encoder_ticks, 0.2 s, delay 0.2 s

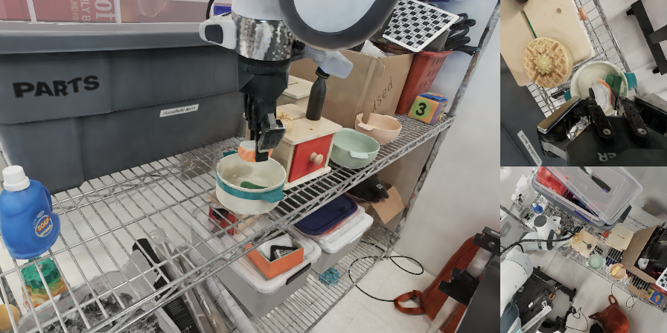R joints -5 43 12 -98 -32 141 -35, 685 45 108, 10 -17 -98, -89 43 -17, 31. Camera 357 382 353, 61 -60 -51, -65 -75 10
1988,2535,2188,929,1687,3657,1646,31

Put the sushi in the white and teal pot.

2017,2585,2167,999,1665,3632,1655,0
